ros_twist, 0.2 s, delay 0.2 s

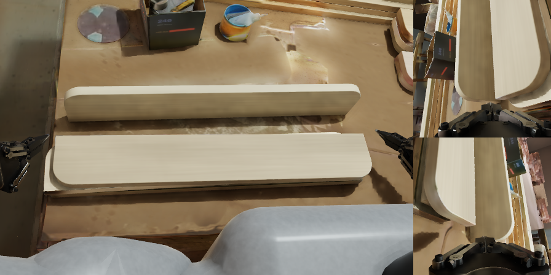R 352 -283 74, 78 50 -39, 44 0 90, 0. L 335 371 76, 77 -46 -45, -51 0 -86, 0. Camera -15 205 741, 46 -16 -87, -7 -99 15

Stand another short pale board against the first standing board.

right_twist: {linear: {x: -0.037, y: 0.001, z: 0.000}, angular: {x: 0.01, y: 0.05, z: 0.00}}
right_gripper: {position: 0.000}
left_twist: {linear: {x: -0.033, y: -0.001, z: -0.001}, angular: {x: -0.03, y: 0.00, z: -0.06}}
left_gripper: {position: 0.000}
